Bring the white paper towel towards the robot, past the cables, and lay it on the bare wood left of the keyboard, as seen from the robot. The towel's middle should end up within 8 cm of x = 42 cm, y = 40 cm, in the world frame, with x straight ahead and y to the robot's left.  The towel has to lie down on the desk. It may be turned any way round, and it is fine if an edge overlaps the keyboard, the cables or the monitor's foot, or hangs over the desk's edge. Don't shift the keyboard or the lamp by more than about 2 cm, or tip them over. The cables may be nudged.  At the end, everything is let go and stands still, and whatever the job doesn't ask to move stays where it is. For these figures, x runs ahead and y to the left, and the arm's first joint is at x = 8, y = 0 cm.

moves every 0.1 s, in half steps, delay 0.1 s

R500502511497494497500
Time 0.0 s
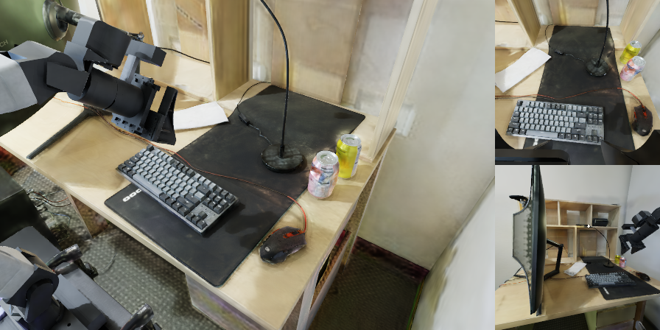C540 R455593385544566560581498442073

R499504521496488496500
R502508535491478492500
R502512549489470489500
R502516561486462483500
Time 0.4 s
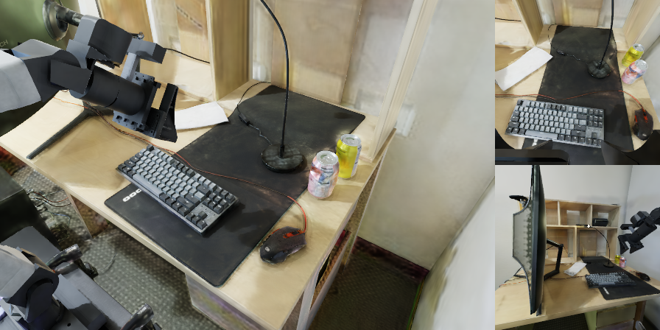C540 R456594389543567561585494447073

R499518569484456482500
R499518575484452479500
R500516576484450479500
R500516576486450477495
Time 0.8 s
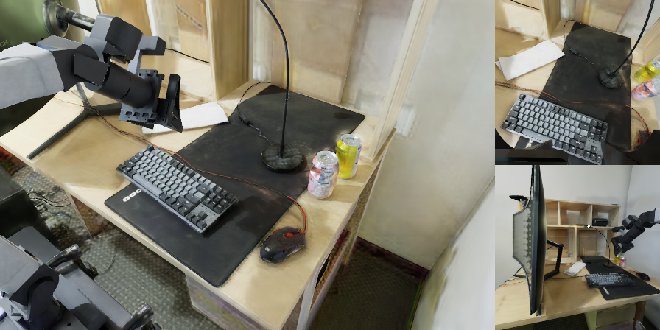C540 R456597399535569564593483467073

R499518575487448476495
R497520576487448476500
R497522576487448476500
R497522576487448476500
